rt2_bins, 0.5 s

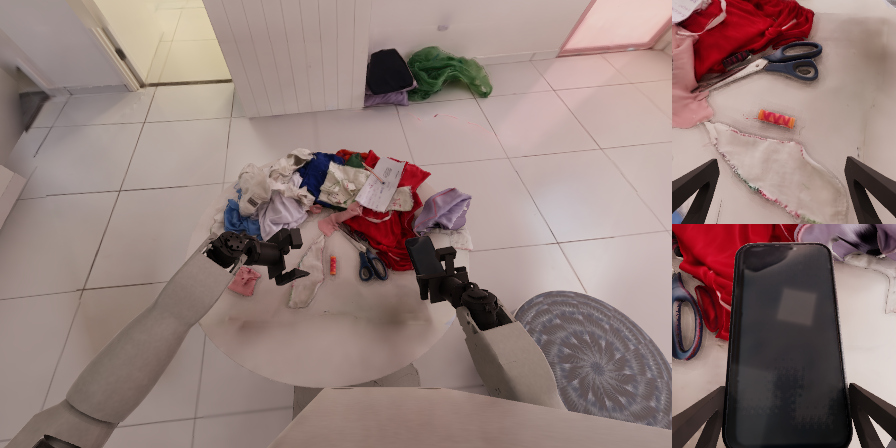R 395 -201 91, 60 13 -79, 19 -98 -2, 83. L 427 165 154, 16 -69 -71, -97 -24 1, 89. Base. Head 0 62. Camera 162 60 845, 47 2 -88, 0 -100 -2

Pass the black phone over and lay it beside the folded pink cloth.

0 134 170 134 130 128 199 134 132 105 125 128 128 88 2 128 128 128 128 128
